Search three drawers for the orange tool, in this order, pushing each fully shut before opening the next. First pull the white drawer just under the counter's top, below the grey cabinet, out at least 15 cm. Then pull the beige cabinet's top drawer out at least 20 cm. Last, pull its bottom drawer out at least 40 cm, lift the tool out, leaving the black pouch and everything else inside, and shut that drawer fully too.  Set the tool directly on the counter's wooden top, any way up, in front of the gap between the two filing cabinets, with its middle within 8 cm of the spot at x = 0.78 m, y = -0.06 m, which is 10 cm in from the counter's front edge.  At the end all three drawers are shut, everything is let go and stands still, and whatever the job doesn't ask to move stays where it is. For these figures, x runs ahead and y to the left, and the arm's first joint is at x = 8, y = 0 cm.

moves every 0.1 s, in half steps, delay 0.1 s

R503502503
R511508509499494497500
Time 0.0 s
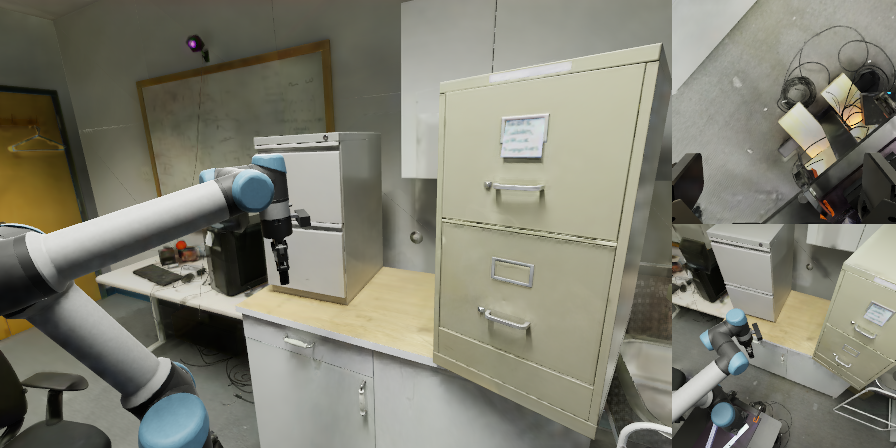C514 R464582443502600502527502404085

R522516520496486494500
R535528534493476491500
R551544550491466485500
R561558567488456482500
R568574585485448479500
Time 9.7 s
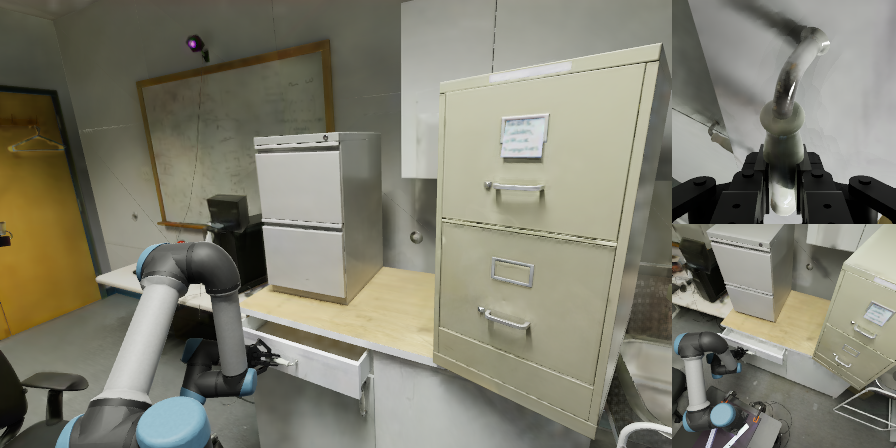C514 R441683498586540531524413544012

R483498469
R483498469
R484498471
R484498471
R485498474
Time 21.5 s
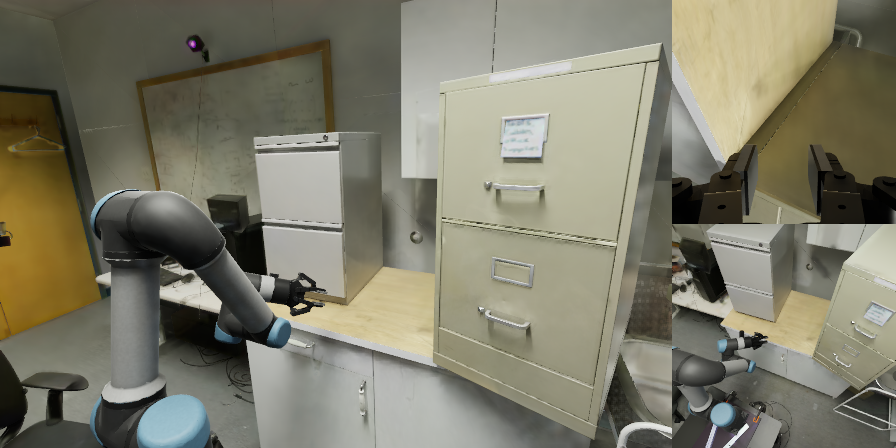C514 R488614480589535529524410536029

R585404427
R588400426503504499500
R598390417503504499500
R605380412505504498500
R583406431
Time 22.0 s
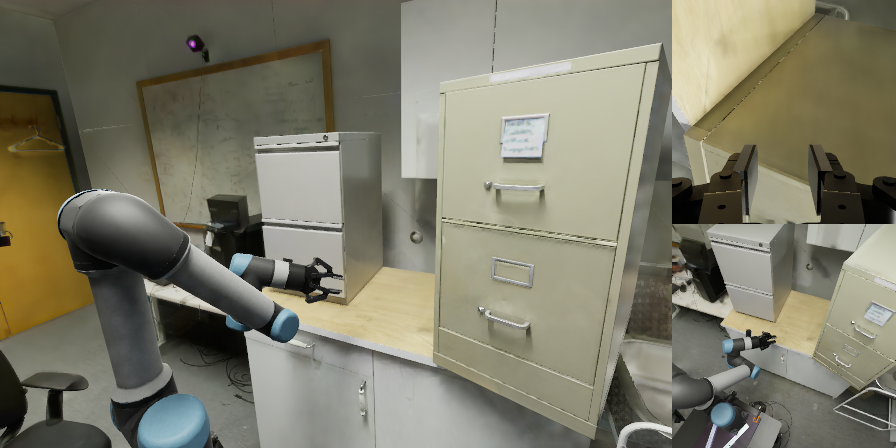C514 R503597467590534527524409534029

R584402429
R589398427503502497500
R599386420505504498500
R608376413505504498500
R583402433
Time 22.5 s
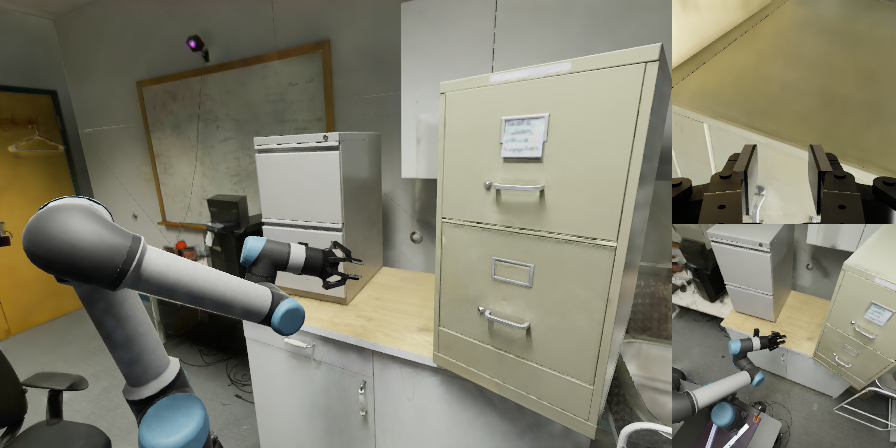C514 R516583457591532527523408532029

R586398430
R589394427503502499500
R599384420505504498500
R608374413505504498500
R583402431
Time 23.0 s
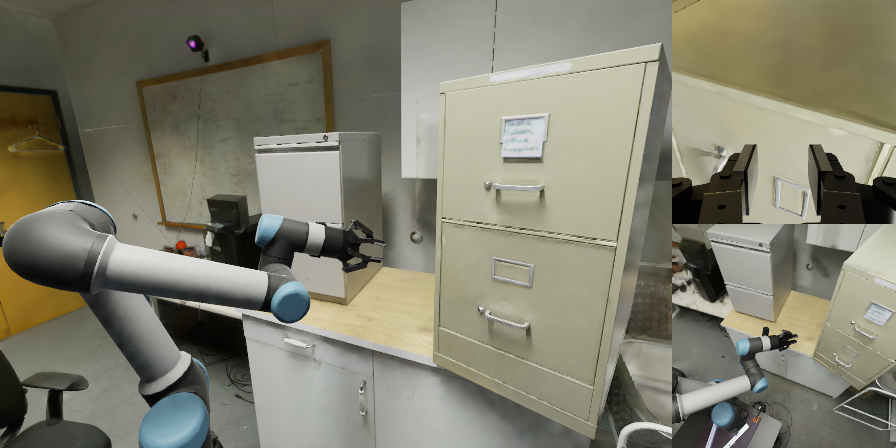C514 R530566446591531526523407529029

R586400430
R589396427503504497500
R599384420
R608376413505504498500
R585402432
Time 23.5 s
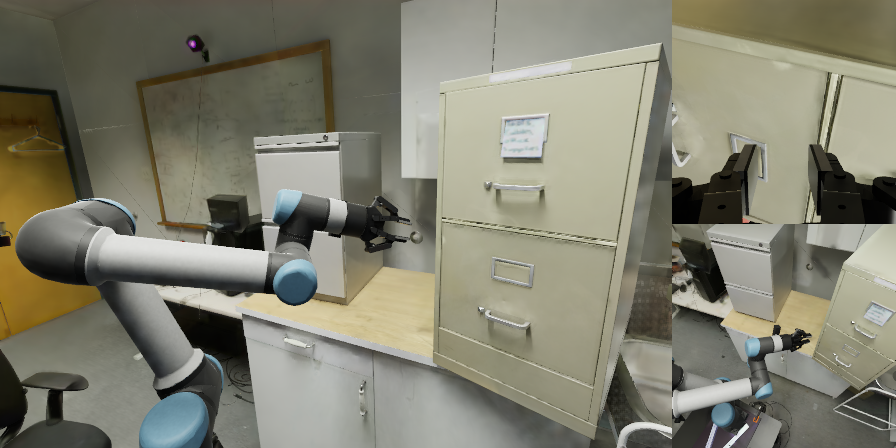C514 R543550435592529525523406527029

R589402429
R592398426504504500500
R601388419505504498500
R611378412505504498500
R588406431
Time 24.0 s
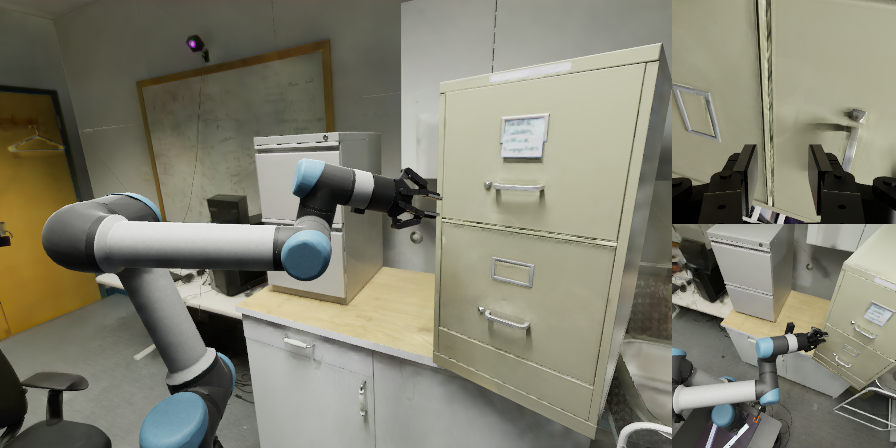C514 R557534423593528524522406524029

R590402430
R565432449
R547454466
R528474479
R517488490
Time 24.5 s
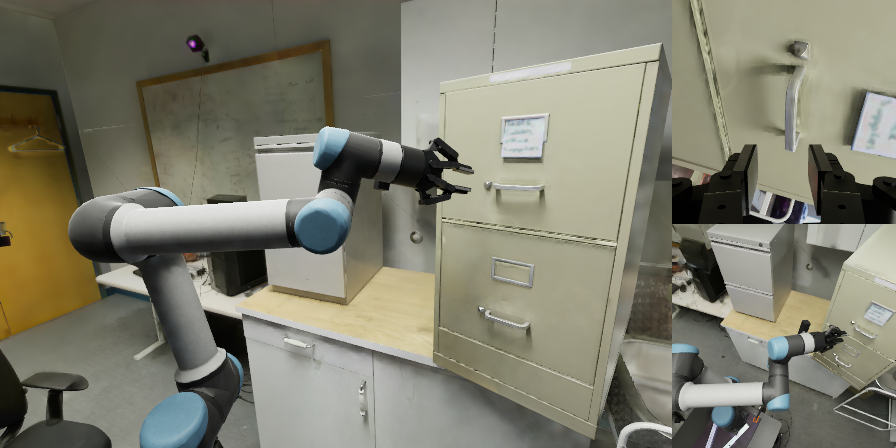C514 R569520414593527523522405523029

R510496496
R508500497
R505502498
R503502499
hold
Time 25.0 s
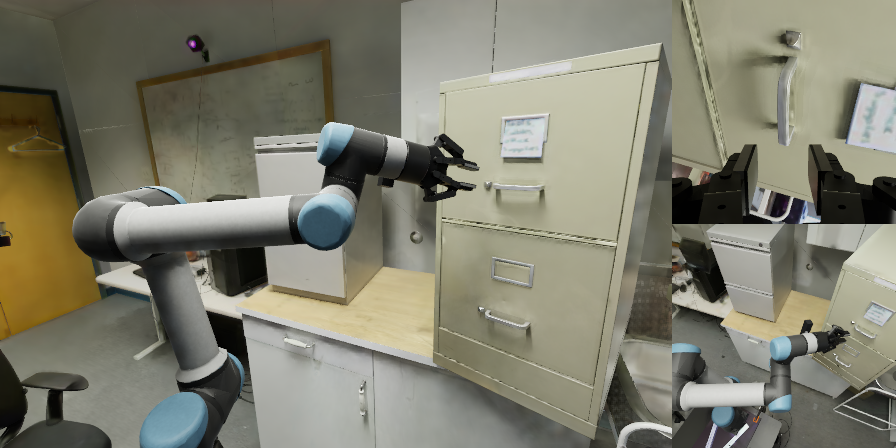C514 R570519413593527523522405523029

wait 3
R509504504
R521508507
R532510511
R538510512501502498500
R542510513
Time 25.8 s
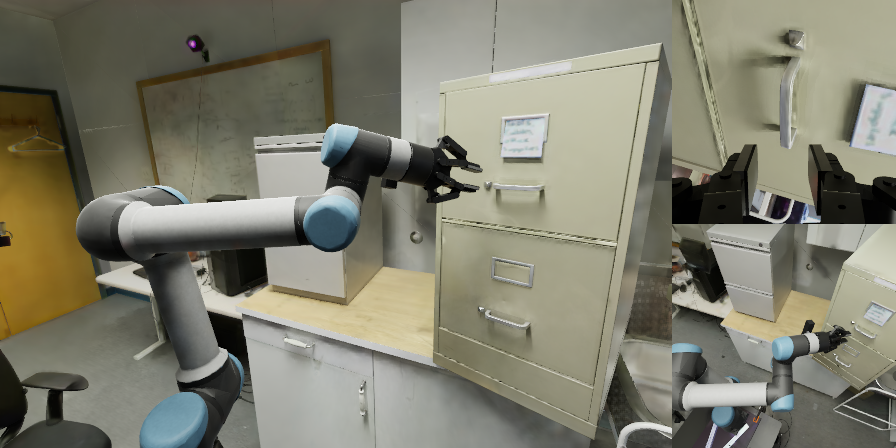C514 R572520414593527523522405523029

R542510513
R544510514
R544510514
R546510515
R546510515
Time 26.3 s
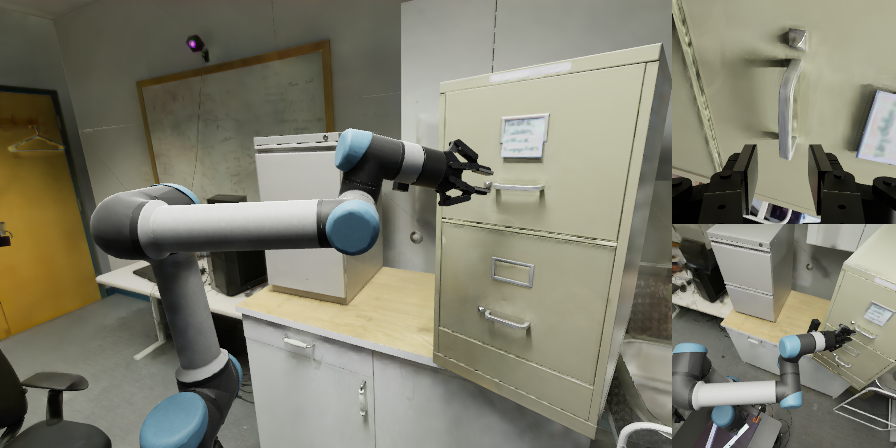C514 R580523416594527523522405522029

R546512515
R544510514
R544510514
R545510512
R545510512
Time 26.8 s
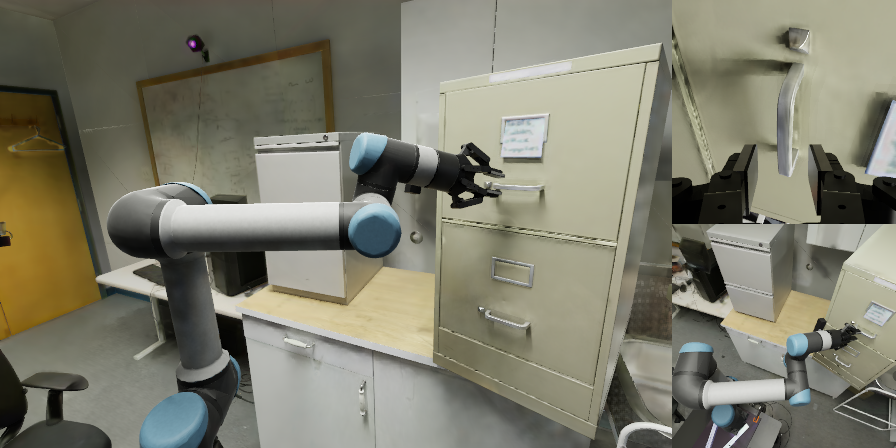C514 R586524418594527523522405522029

R547512513
R547512513
R545512512
R537508511
R531506509
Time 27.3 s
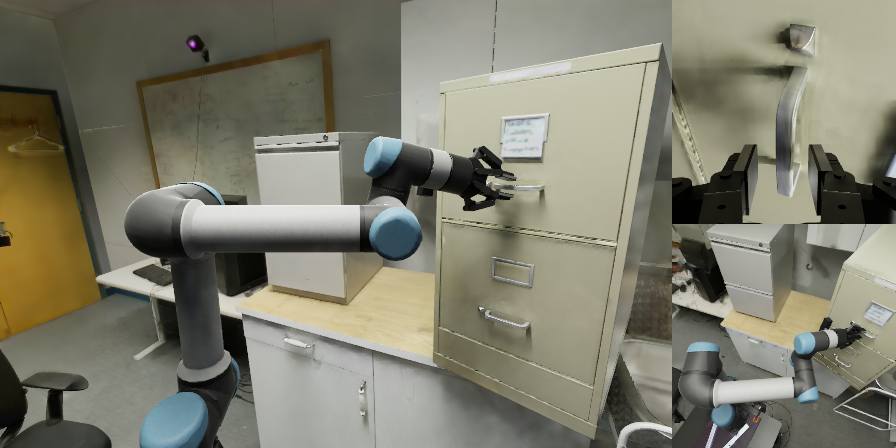C514 R593526419594527523522405522029

R521504507502502501495
R516502504502502501495
R509500504502502501486
R506500502500500500486
R504500502500500500488
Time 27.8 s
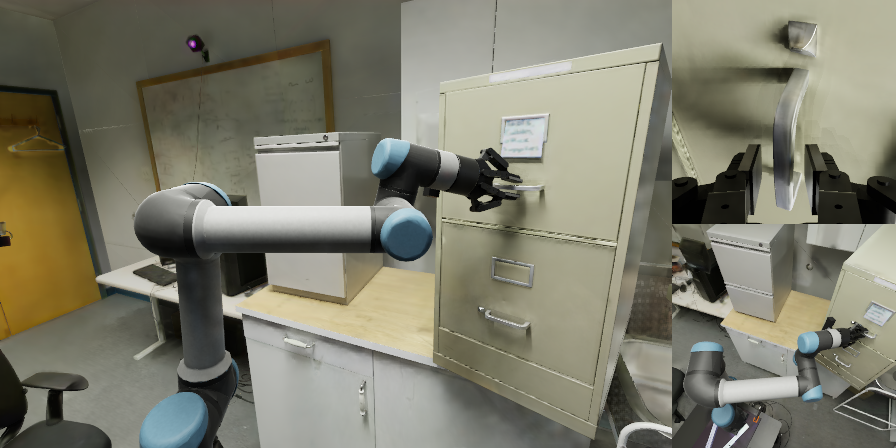C514 R596527420594527522522405522024

R502500501500500500489
R501500503500500500494
R499500502500500500495
R499500502500500500487
R498500499500500500487
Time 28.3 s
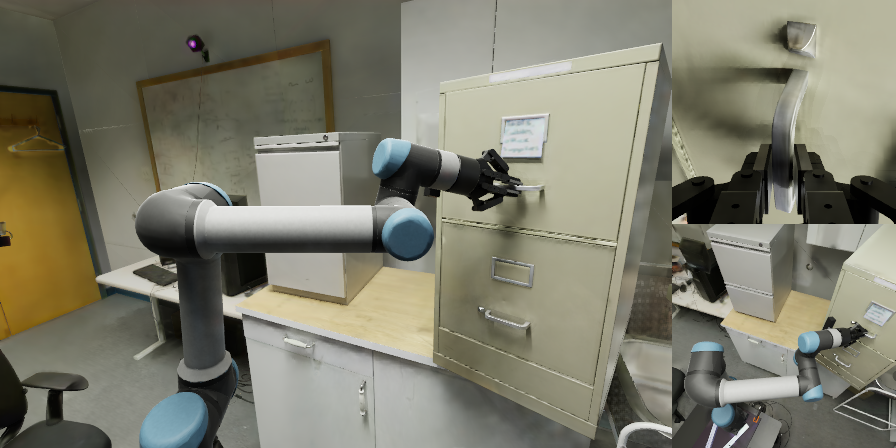C514 R596527420594527522522405522012

R487500490500500500489
R477500482500500500489
R470500474500500500489
R464500467
R462500467
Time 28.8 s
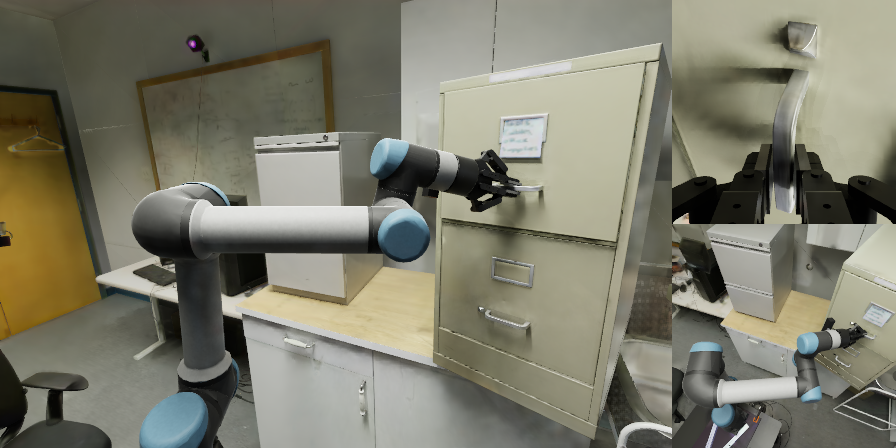C514 R594527418594527522522405522011

R460500466
R461500464
R467500471
R467500471
R465500470
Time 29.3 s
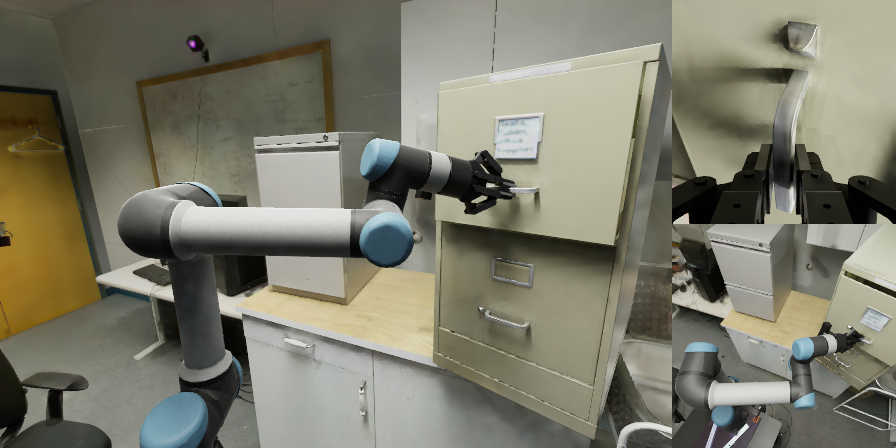C514 R589527413594527522522405522011

R464500467
R462500467
R460500466
R460500466
R459500463
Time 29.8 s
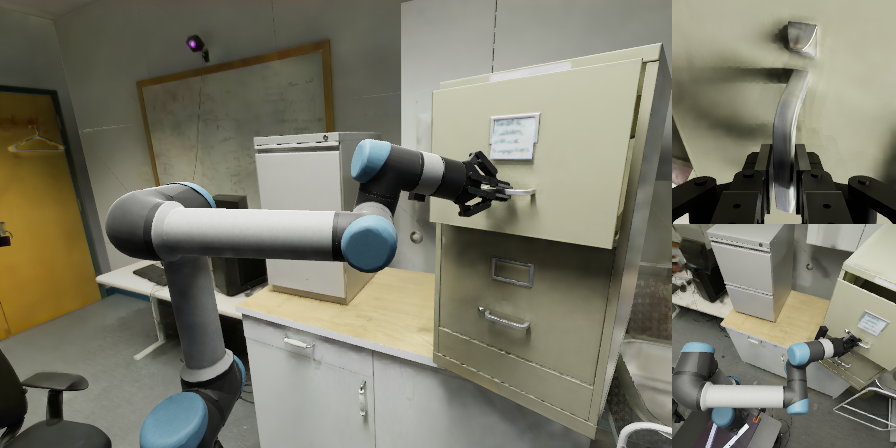C514 R584527409594527522522405522011

R467500471
R467500471
R465500470
R463500469
R460500466
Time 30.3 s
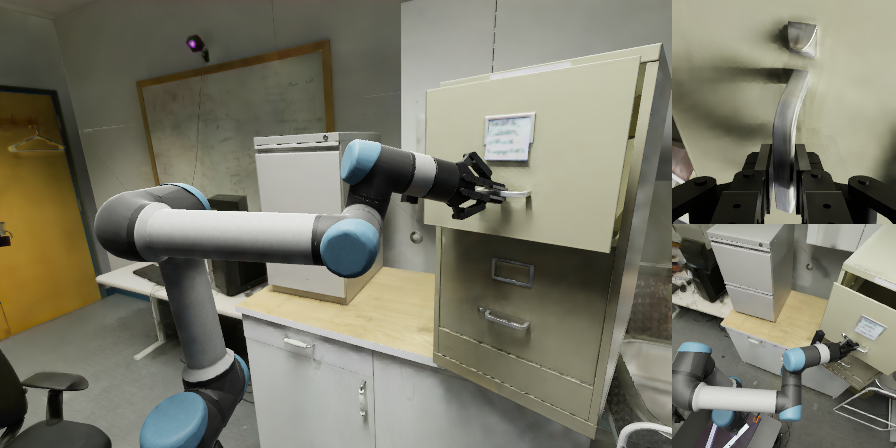C514 R580527405594527522522405522011

R460500466
R460500466
R460500466
R466500473
R466500473
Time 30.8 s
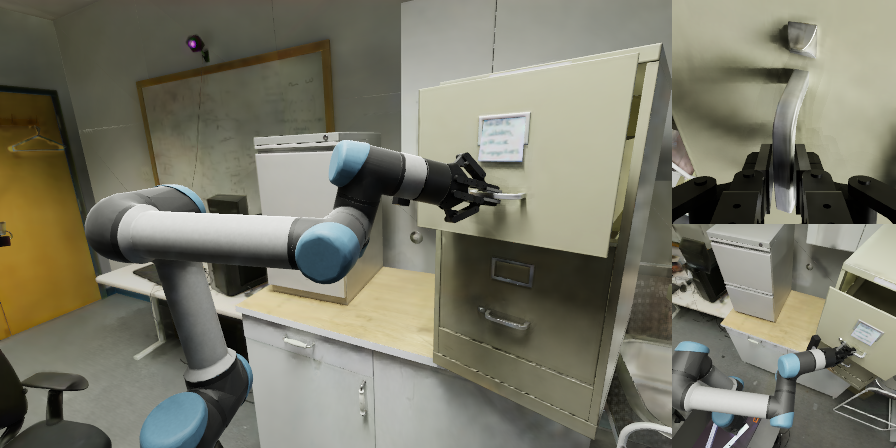C514 R575527399594527522522405522011

R465500470
R463500469
R462500467
R460500466
R460500466
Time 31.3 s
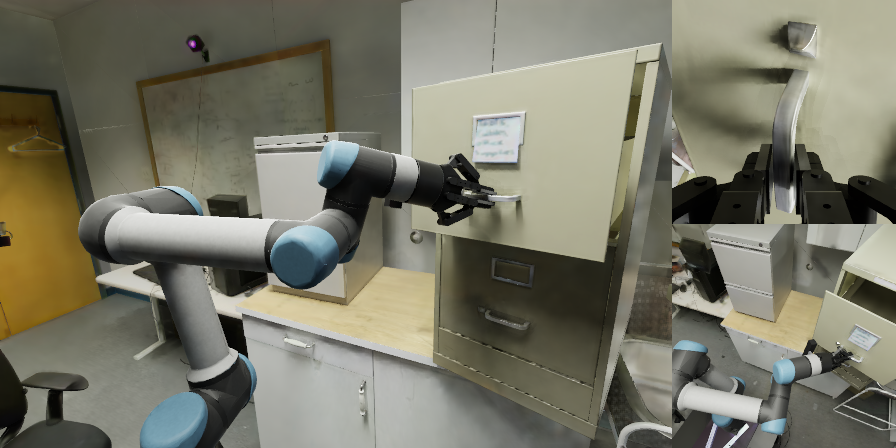C514 R571527395594527522522405522011

R462500467
R466500473
R470500474
R471500477
R473500478
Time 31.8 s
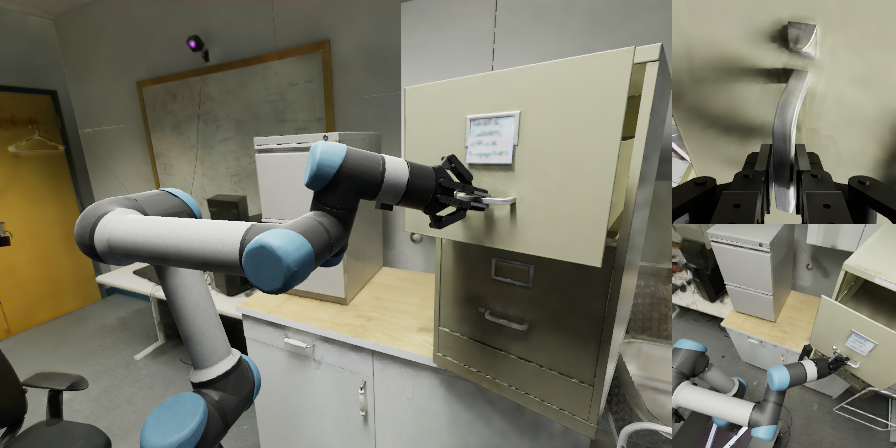C514 R566527390594527522522405522011

R472500479
R474500480
R477500484
R478500484
R479500487
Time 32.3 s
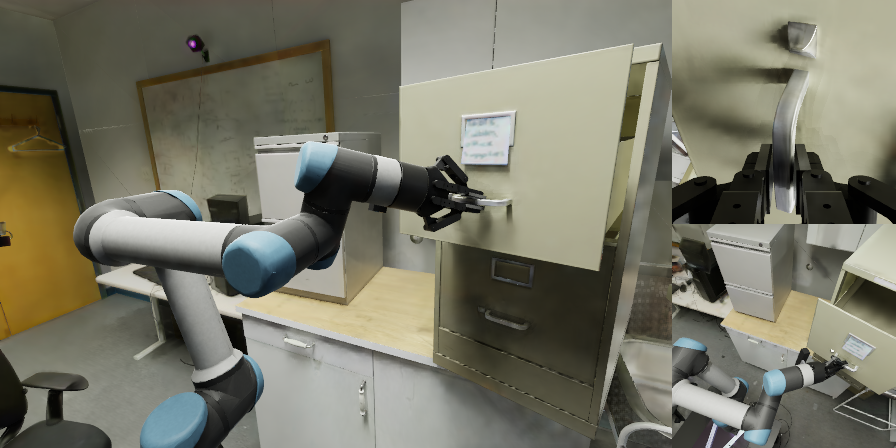C514 R562527387594527522522405522011

R481500488
R483500489
R484500491
R484500491
R486500492
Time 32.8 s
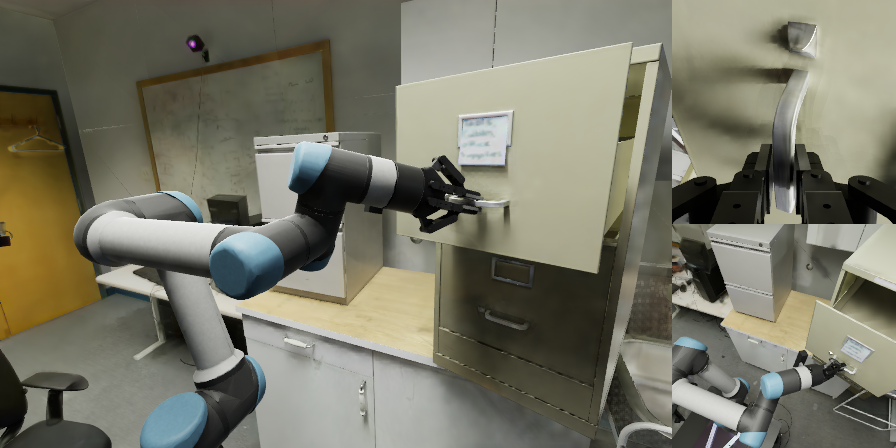C514 R561527385594527522522405522011

R488500493
R487500495
R489500495
R489500495
R489500495
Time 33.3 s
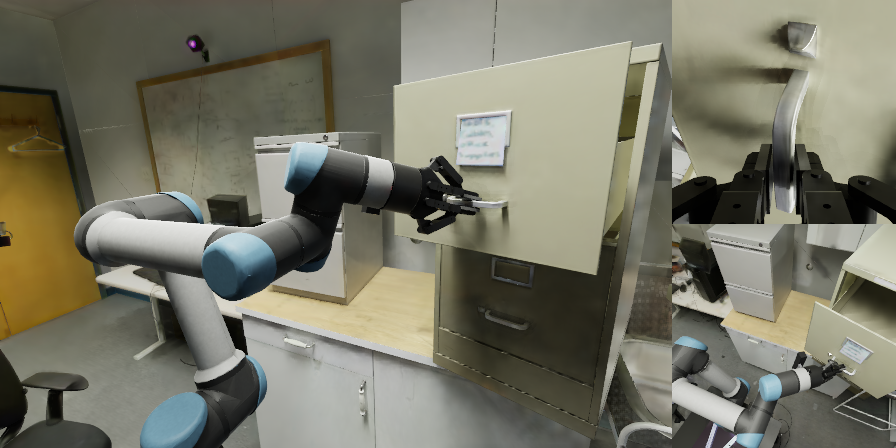C514 R560527384594527522522405522011

R489500495
R489500495
R489500495
R489500495
R489500495
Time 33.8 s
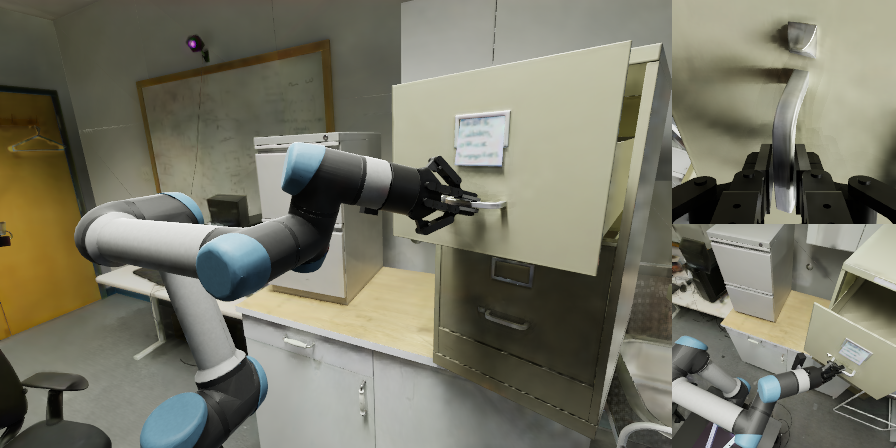C514 R559527383594527522522405522011

R489500495
R491500496
R492500499
R494500500
R496500500
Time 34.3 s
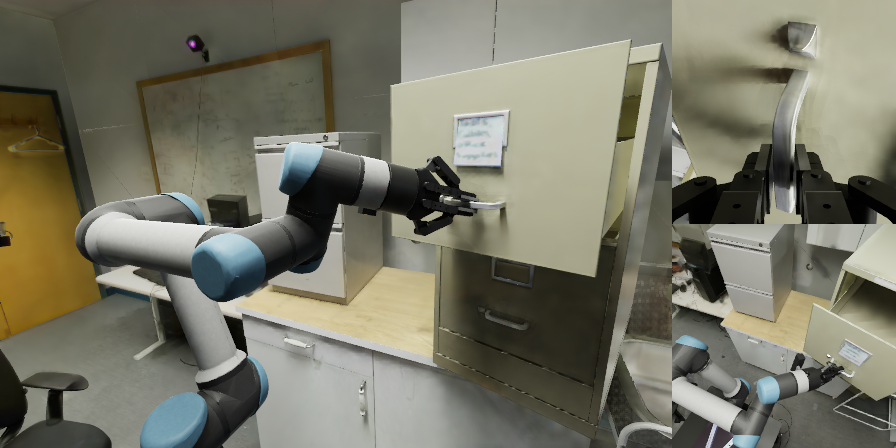C514 R558527382594527522522405522011

R495500502
R495500502
R495500502
R495500502
R502500510
R512500518
R520500526
R527500533
R530500537
R532500537
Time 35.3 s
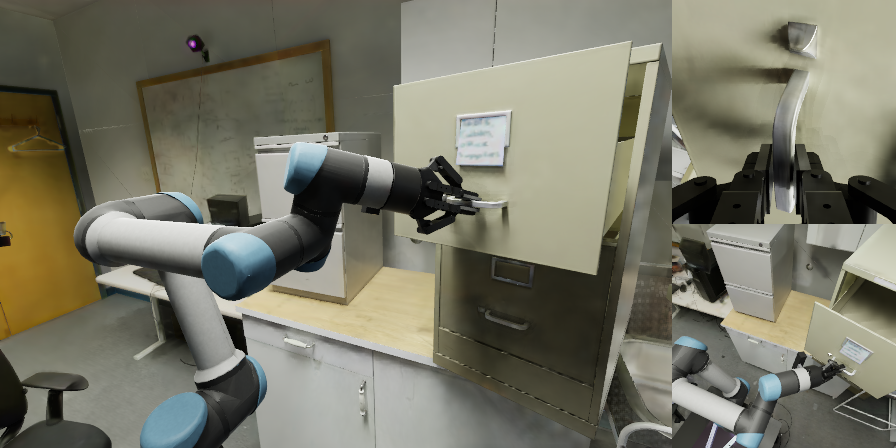C514 R560527385594527522522405522011

R534500538
R527500533
R527500533
R527500533
R531500535
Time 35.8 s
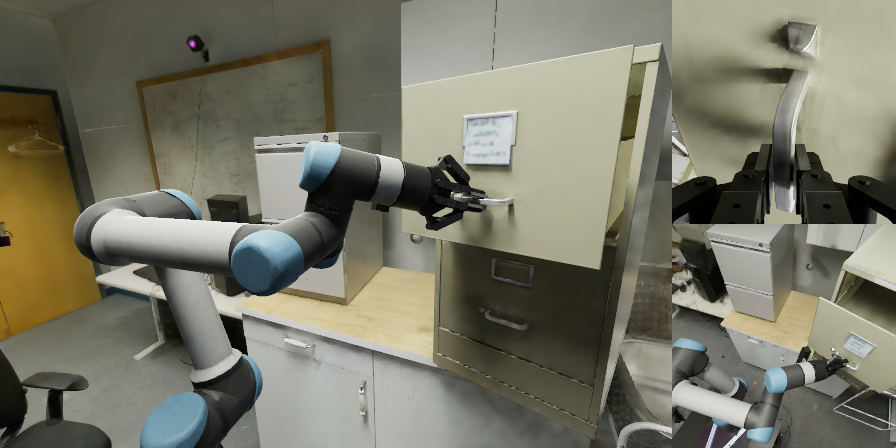C514 R565527389594527522522405522011

R532500537
R534500538
R534500538
R534500538
R528500531
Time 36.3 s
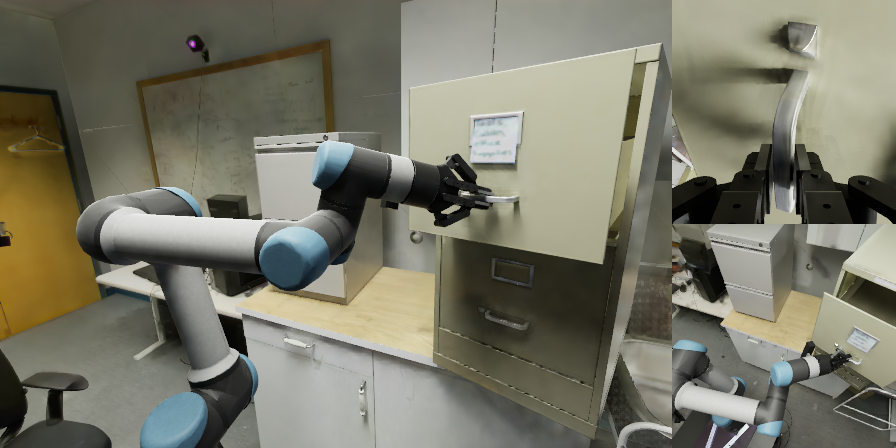C514 R570527394594527522522405522011

R528500531
R528500531
R529500534
R532500537
R534500538
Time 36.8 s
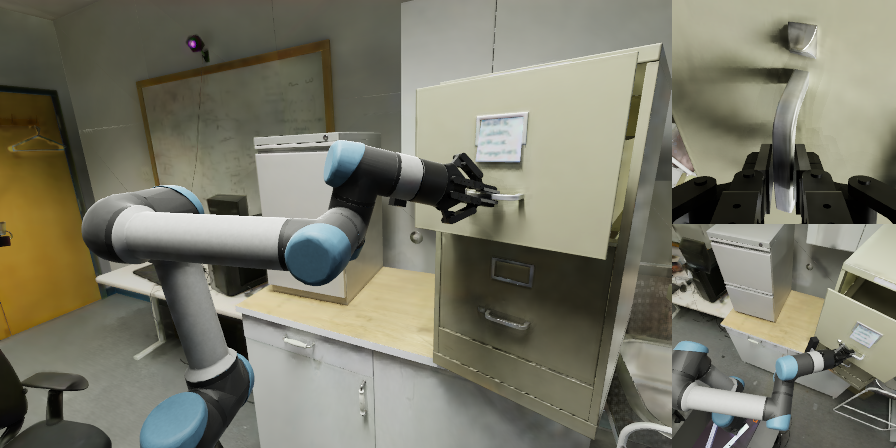C514 R575527399594527522522405522011

R534500538
R534500538
R528500531
R528500531
R528500531
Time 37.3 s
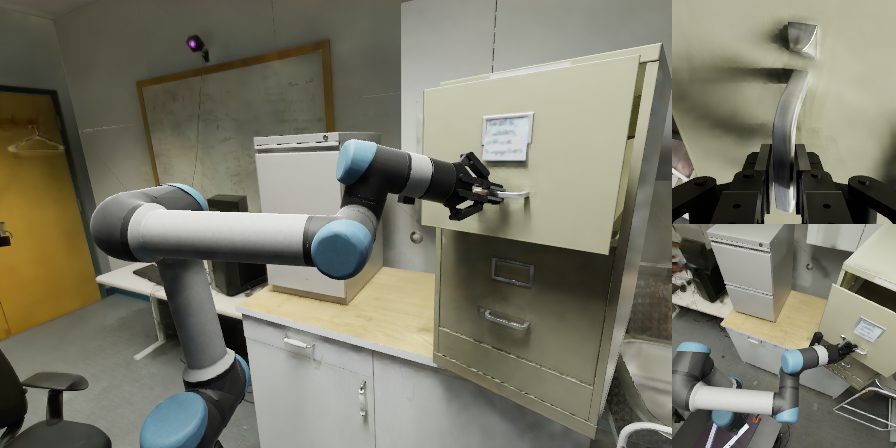C514 R579527403594527522522405522011

R531500535
R533500536
R535500536
R534500538
R535500536
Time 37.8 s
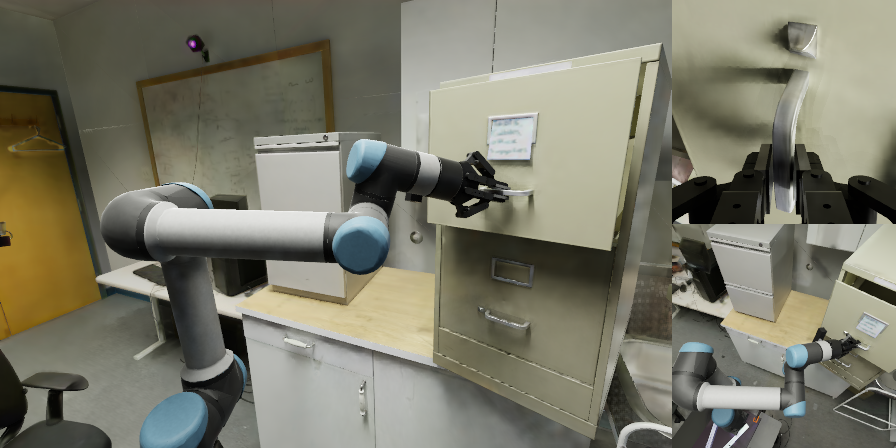C514 R584527408594527522522405522011

R528500531
R527500529
R523500527
R523500527
R522500525
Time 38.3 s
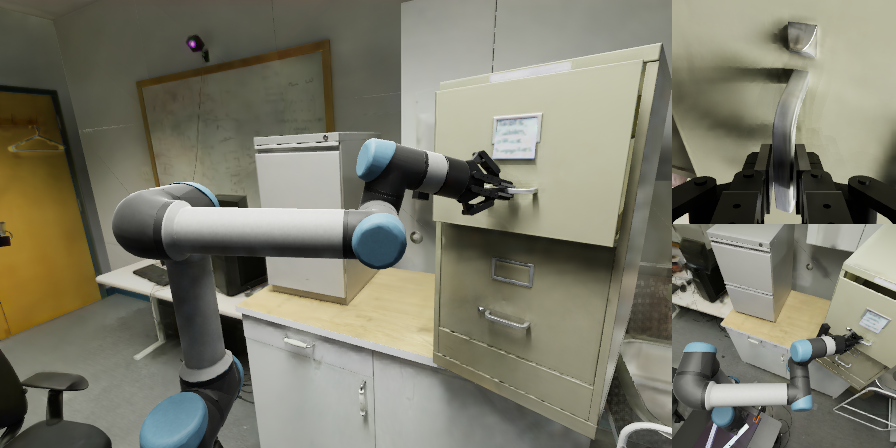C514 R588527413594527522522405522011

R520500524
R519500523
R517500520
R516500520
R515500517
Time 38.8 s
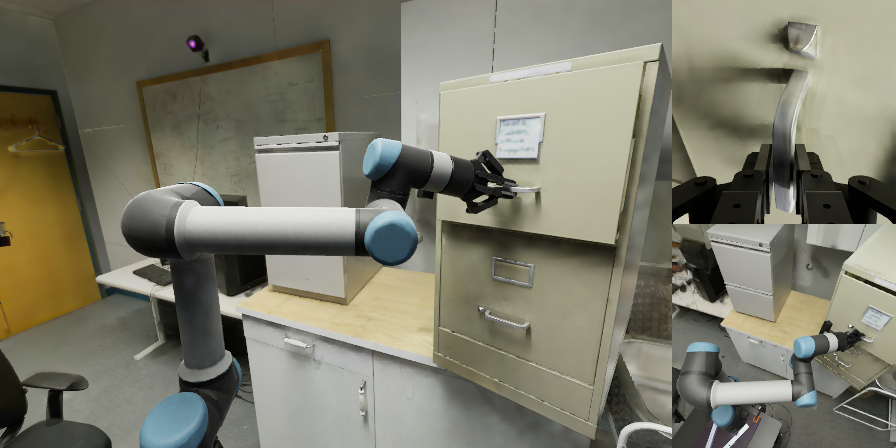C514 R592527416594527522522405522011

R513500516
R512500514
R512500514
R510500513
R508500512
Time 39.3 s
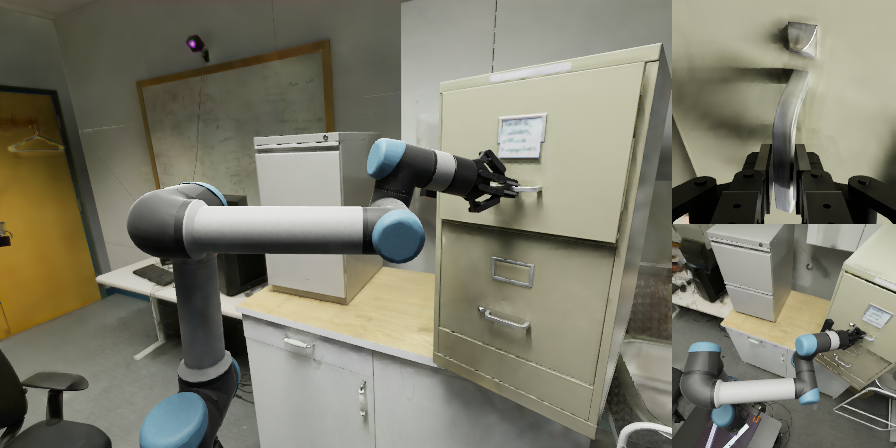C514 R594527418594527522522405522011

R509500510
R507500509
R507500509
R505500509
R505500509
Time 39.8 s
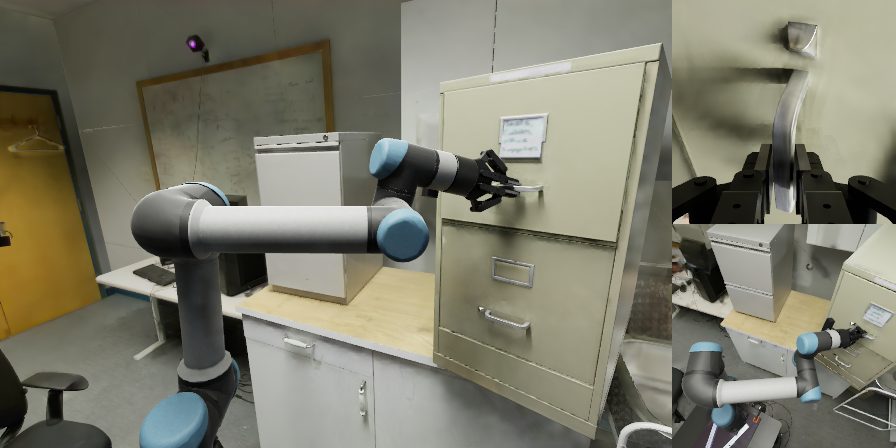C514 R595527419594527522522405522011

R505500509
R505500509
R505500509
R505500509
R505500509
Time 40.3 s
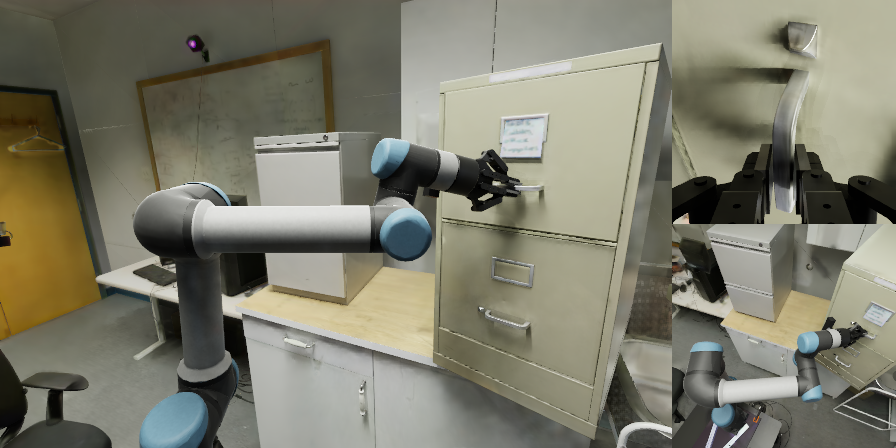C514 R596527420594527522522405522011

R505500509
R504500506
R502500505
R500500500
hold
R498500499
R496500498
R487500495
R485500494
R487500495
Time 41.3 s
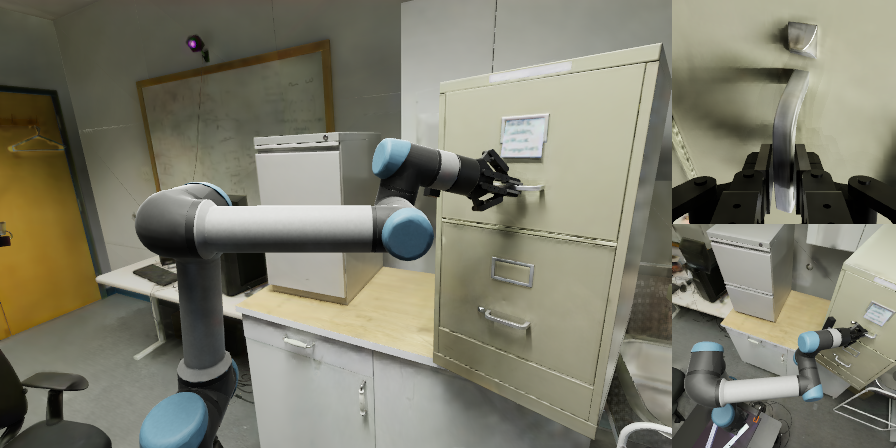C514 R596527420594527522522405522011

R493498497
R496498498
R500498500
hold
R499498502
R501498503
R503498503
R505498504
R505498504
R503498503
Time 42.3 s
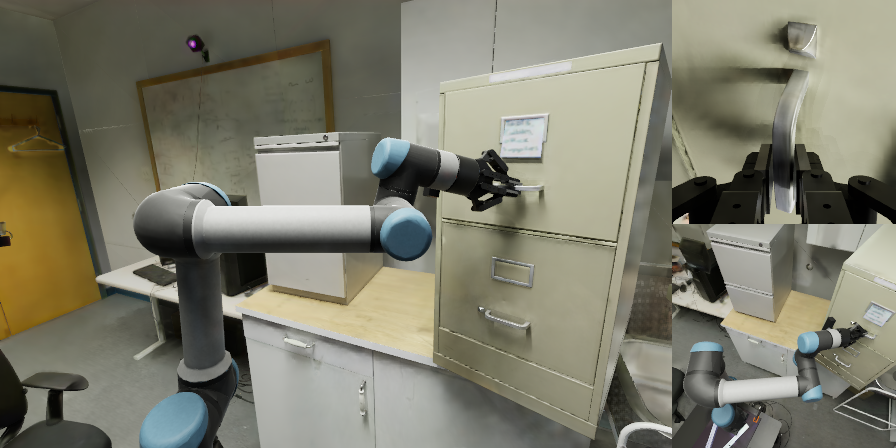C514 R596527420594527522522405522011

hold
hold
hold
hold
R500498500500500500518
R500498500500500500518
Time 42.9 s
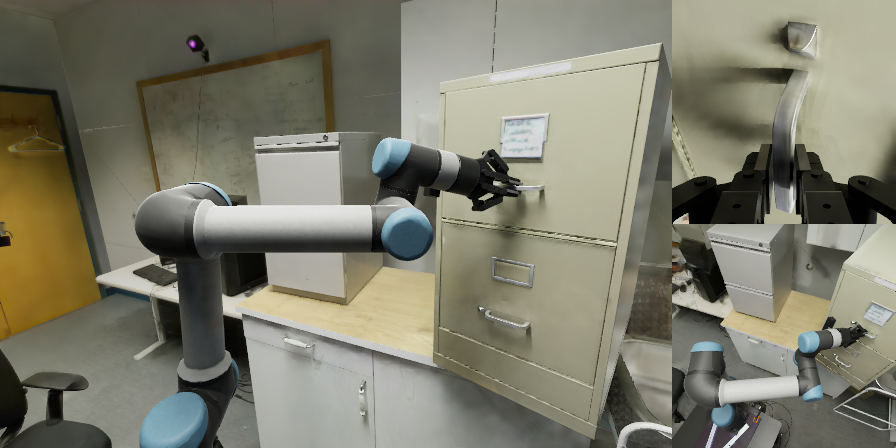C514 R596527420594527522522405522011

R500498500500500500518
R500498500500500500518
R500498500500500500511
hold
hold
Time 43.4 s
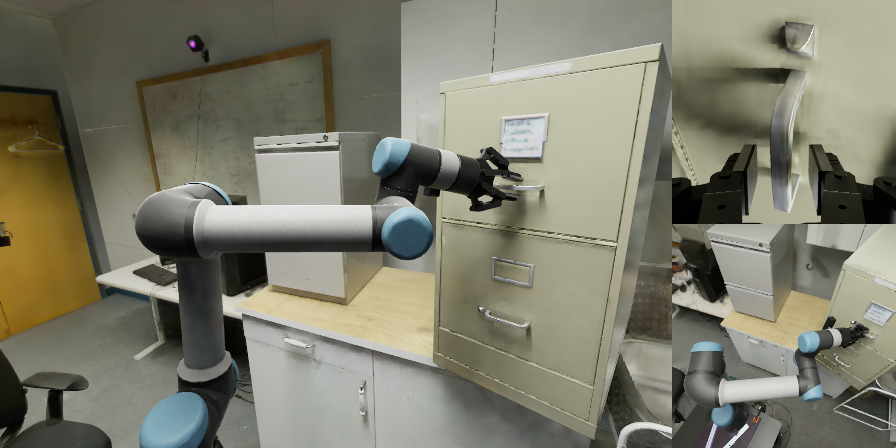C514 R596527420594527522522405522029

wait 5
R470482494
R443462487
R417444480
R397432476
R417446480
R439462485
R464478492
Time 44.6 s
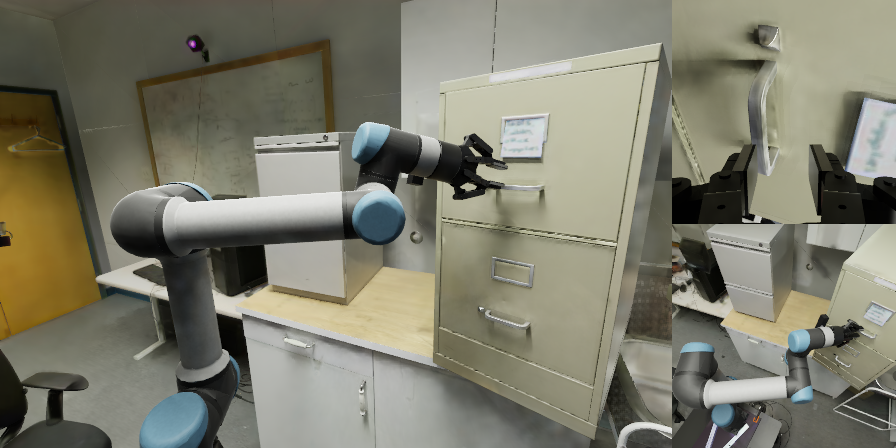C514 R585519418594527522523405522029

R480490496
R490496498
R494498500
hold
hold
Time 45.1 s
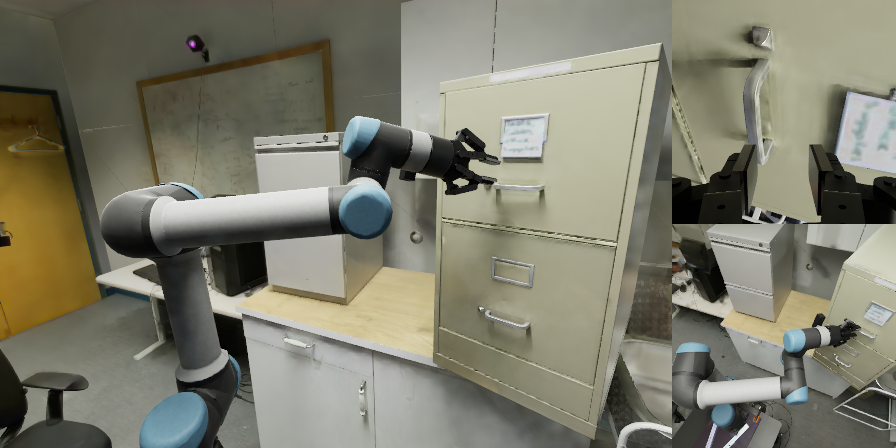C514 R582517417594527522522405522029

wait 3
R507522499497500501500
R517582496493502506500
R526666494488502512500
R527758492481502518500
R522728494484500517500
